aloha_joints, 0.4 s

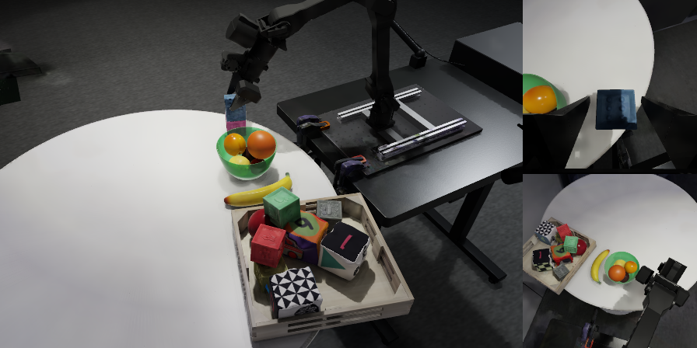R joints -18 100 79 -35 1 1, 425 -144 110, 51 -18 -84, -34 -94 -1, 77. Camera 822 775 741, -35 -65 -67, -88 47 0
[-0.322, 1.754, 1.377, -0.616, 0.010, 0.024, 0.90]

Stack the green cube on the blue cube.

[-0.321, 1.691, 1.387, -0.687, 0.011, 0.025, 0.88]
